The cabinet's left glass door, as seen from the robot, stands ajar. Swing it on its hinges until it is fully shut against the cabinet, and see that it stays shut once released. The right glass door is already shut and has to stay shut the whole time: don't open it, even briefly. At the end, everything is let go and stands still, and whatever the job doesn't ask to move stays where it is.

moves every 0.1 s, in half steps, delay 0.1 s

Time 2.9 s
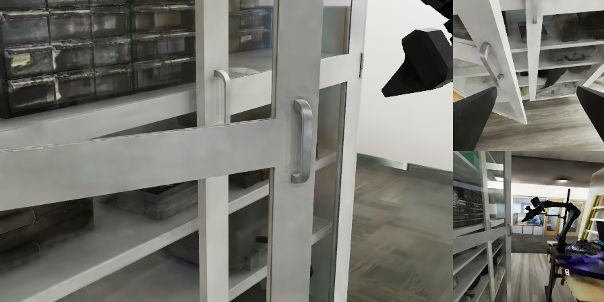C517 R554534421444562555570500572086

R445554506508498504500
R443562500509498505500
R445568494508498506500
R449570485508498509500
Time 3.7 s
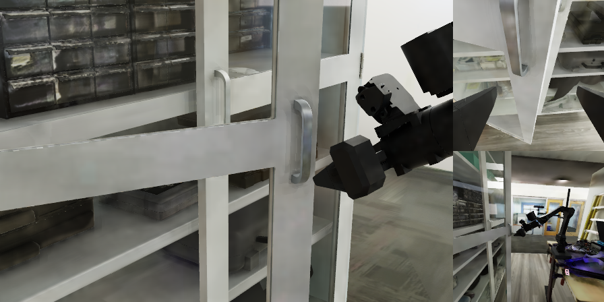C517 R535561417438551559568497573086

R485558463505498509500
R491550464505498509500
R497542468505498509500
R500534472504498507500
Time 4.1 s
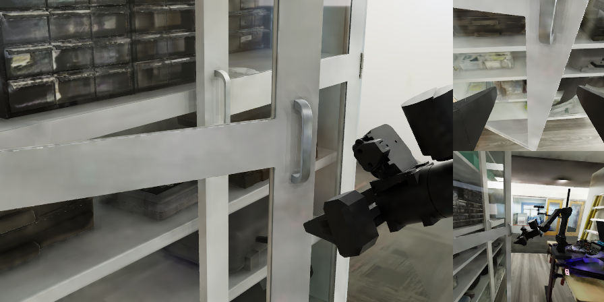C517 R532572410434545560567498574086

R504528476502500506500
R505520481
R502510490
R502504496
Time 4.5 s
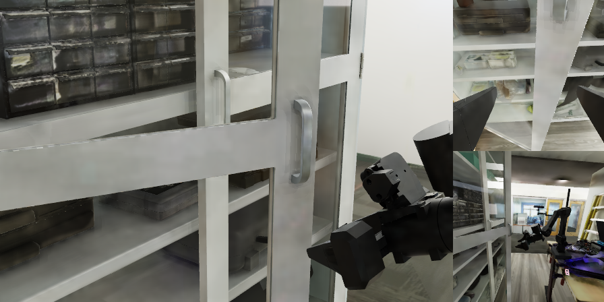C517 R533577405432542561566499575086

hold
hold
hold
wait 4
R493498511501500502460
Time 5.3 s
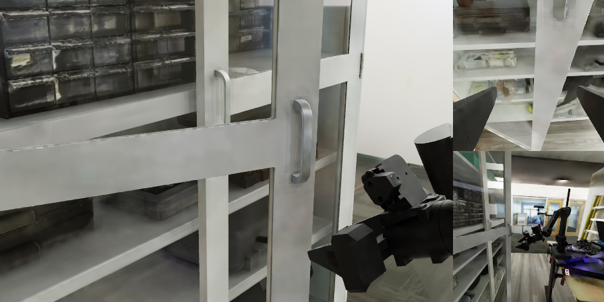C517 R533577405433542561567499575086

R489498522501500502460
R488500526501500502460
R488500526501500502460
R488498526501500502472
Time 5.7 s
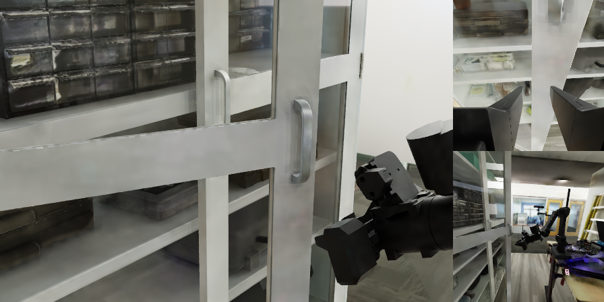C517 R531577409432541561567500574022

R490498516500498500485
R491500518
R487500521501500502500
R487500529
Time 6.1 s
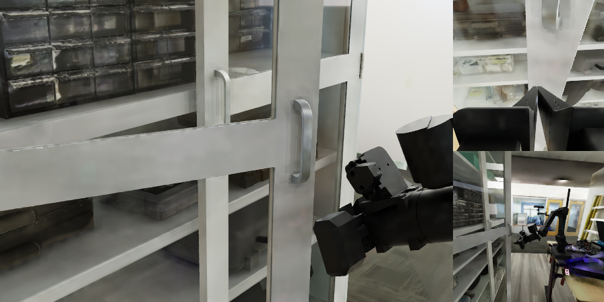C517 R529577413432540561567500574000

R491500518
R493500516
R488500520
R485498526
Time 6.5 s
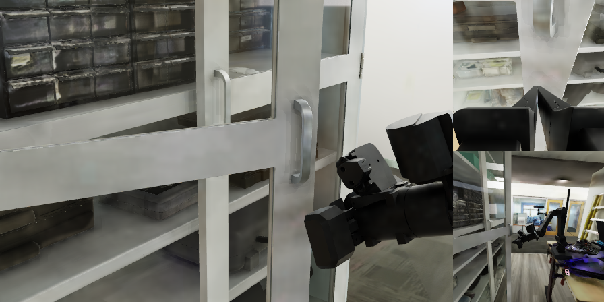C517 R527577417432539562567500574000

R491500518
R493502511502500499500
R493500511
R493500511
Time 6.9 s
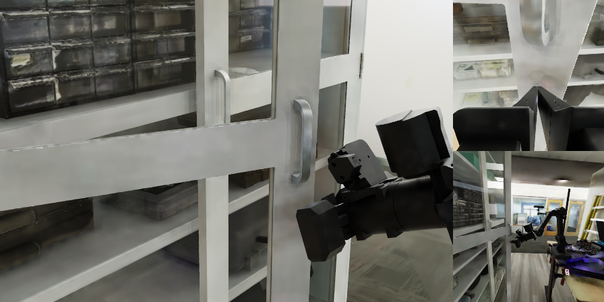C517 R525577421432539562567500574000

R495500512
R493500511
R493502511501500502500
R495502512
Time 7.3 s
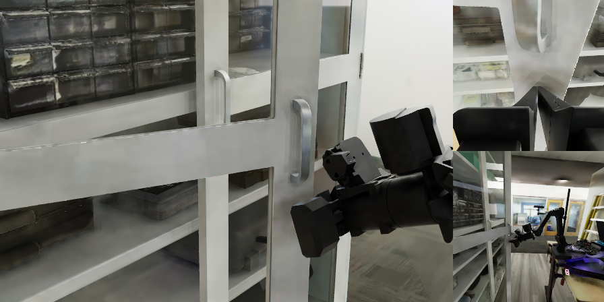C517 R524577423432539562568500573000

R495502512
R491498518
R487500519
R487500521
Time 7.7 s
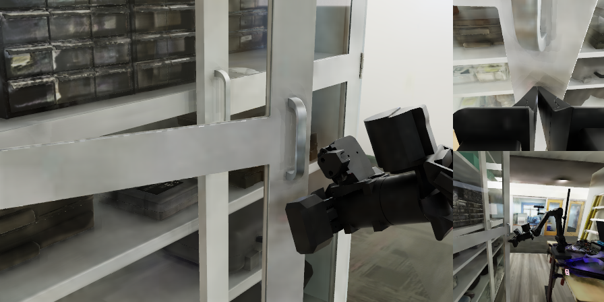C517 R523577426432538563568500573000

R485498526501502502500
R485500526
R485502523
R485500523
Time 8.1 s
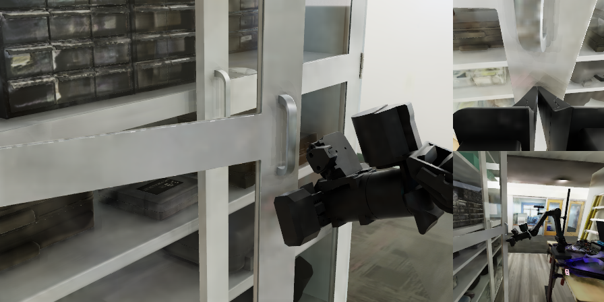C517 R520577431432538563569500573000

R485500523501500502500
R484500524
R485498523
R482496523
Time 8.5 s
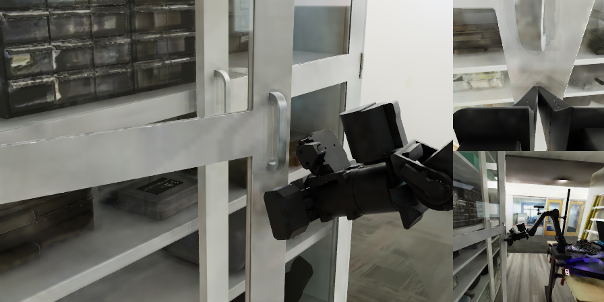C517 R517577436432537564569501573000

R482500523
R484500524501500502500
R484502521
R485500523
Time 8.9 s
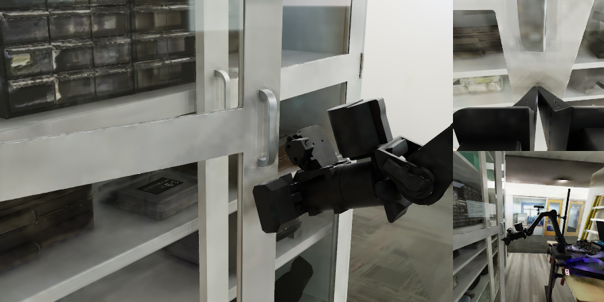C517 R514577441432536564569501573000

R482498523
R482500523502500499500
R484500521
R482496523501500502500
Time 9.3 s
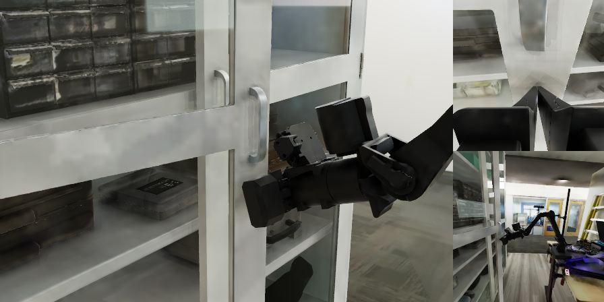C517 R511577445432536564569500572000

R479498522
R481498524501500502500
R483500520
R483500520
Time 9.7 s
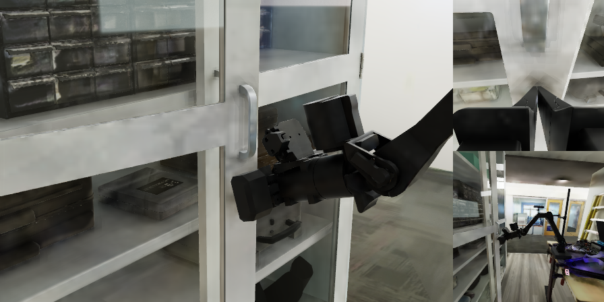C517 R507576450432535565569500572000

R481500521501500502500
R478500521
R484502521
R481498521
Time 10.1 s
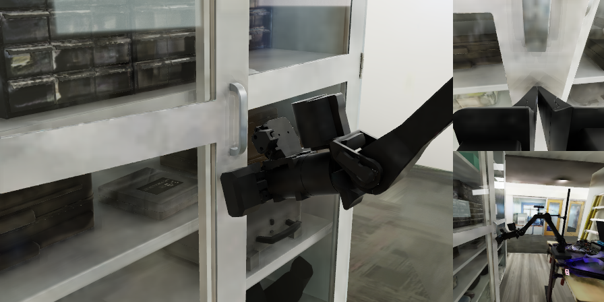C517 R503576454432534565569501572000

R480500519502502499500
R478498521
R481500518
R481500518501500502500
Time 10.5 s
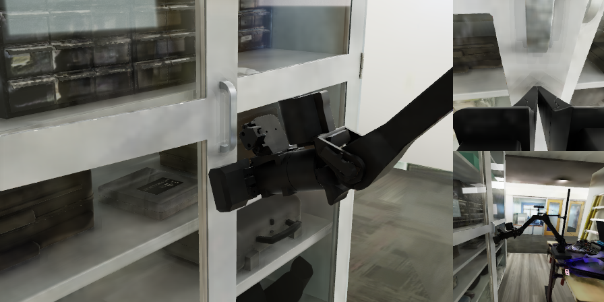C517 R500576458433533566570500571000

R480498519
R477498519
R480500519
R483498517
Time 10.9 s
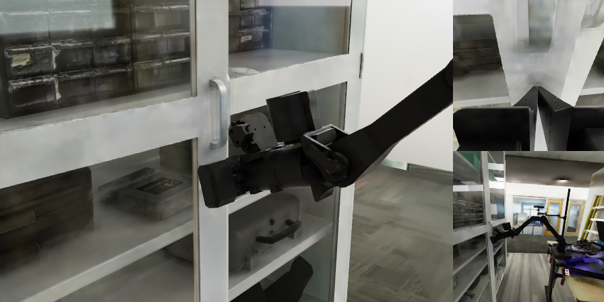C517 R496576462433533566570500571000

R483500514501500502500
R485500513
R486502512
R488500510
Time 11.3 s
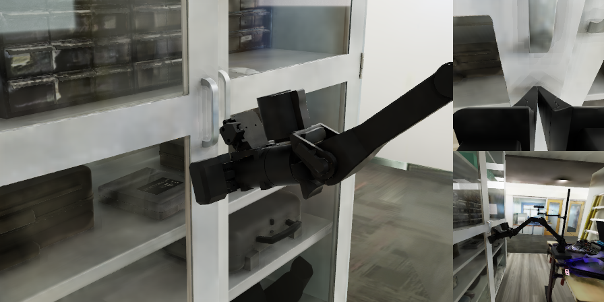C517 R493576465433532567570500571000

R489500509
R491500508
R492502506
R492502506
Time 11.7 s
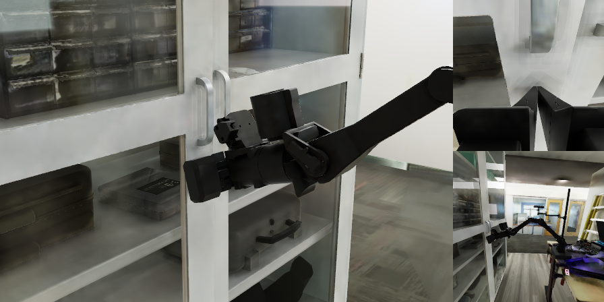C517 R490576467433532567570500571000

R492502506
R492502506
R491502505501500502500
R494500505
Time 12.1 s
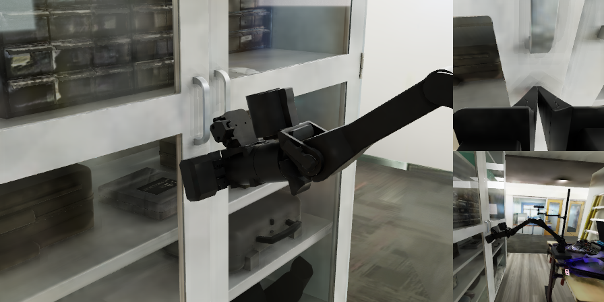C517 R489576468433532567570500571000

R493500504
R491502505
R492502506
R492500506
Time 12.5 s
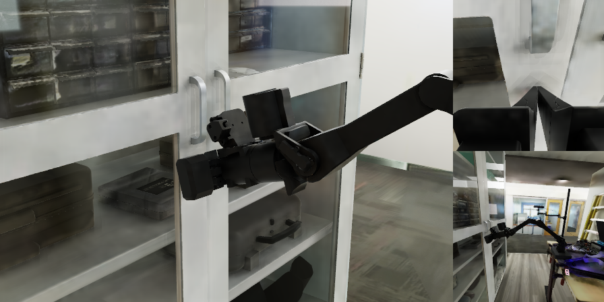C517 R488576469432531567570500571000

R492500506
R493500504
R496502501
hold
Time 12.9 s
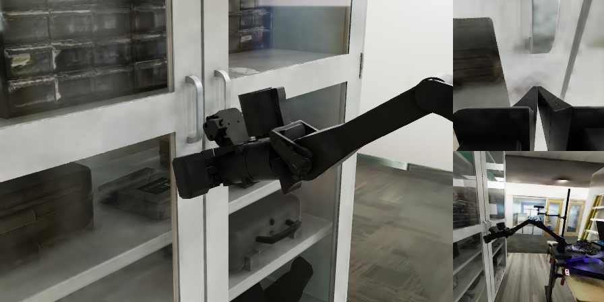C517 R486576470432531567570500571000

hold
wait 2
R509500492
R518502485
R523502481
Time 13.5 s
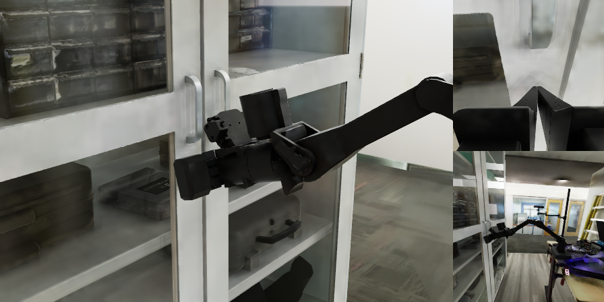C517 R487576469433531567570500571000

R523498484
R523498484500500500540
R522494482500500500540
R523494481500500500540
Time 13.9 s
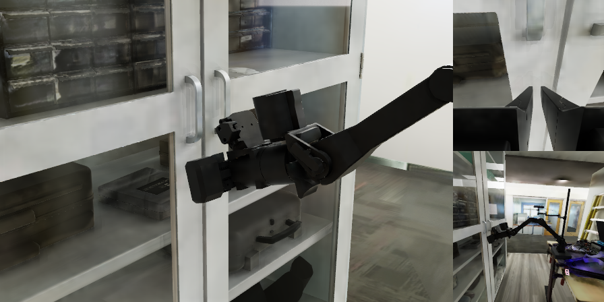C517 R492576466432531567570500571019

R522494482500500500540
R514498488500500500538
R512492490500500500526
R517486489500500500505
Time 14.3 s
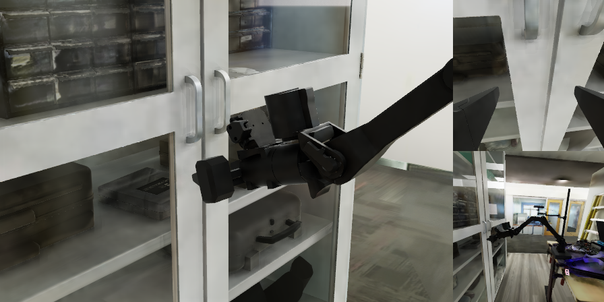C517 R495575463432531567570500571085

R520482483
R518484485
R515482487
R514478488
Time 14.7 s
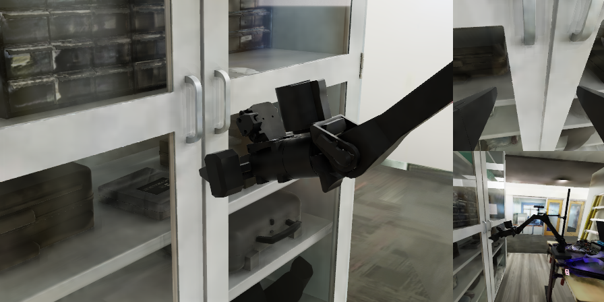C517 R499571460432531567570500571086

R514474488
R514478491
R508488494
R502498496
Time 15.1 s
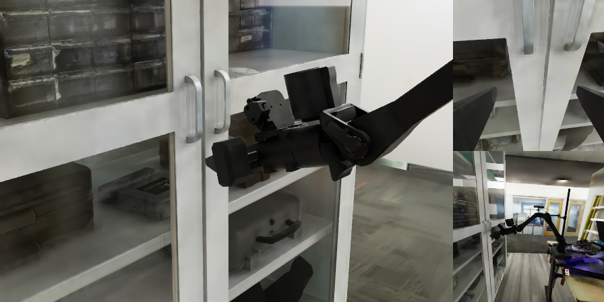C517 R501566458432531567570500571086

hold
hold
hold
hold
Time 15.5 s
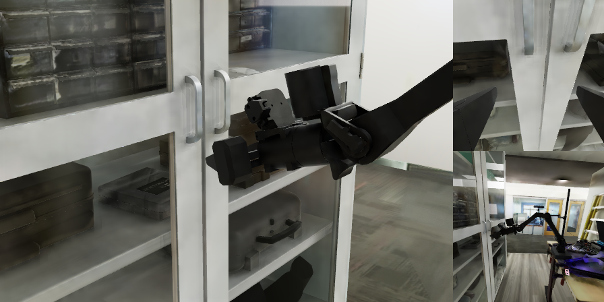C517 R501566458432531567570500571086

hold
hold
hold
hold
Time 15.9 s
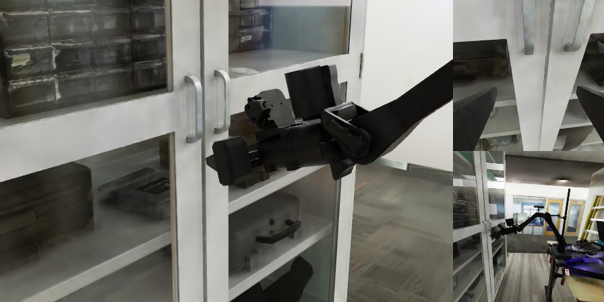C517 R501566458432531567570500571086

hold
hold
hold
hold
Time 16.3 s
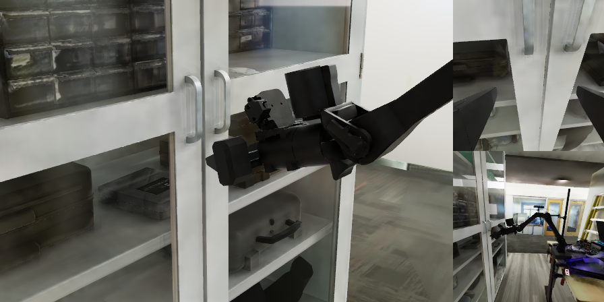C517 R501566458432531567570500571086

done
